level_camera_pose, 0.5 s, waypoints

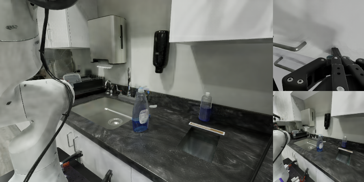R 425 -310 435, 69 42 58, 31 -91 29, 0. Camera 558, 0 27 96, 100 -1 0
R606422359569542558531409529000

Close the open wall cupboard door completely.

R609426359569543559532410528000
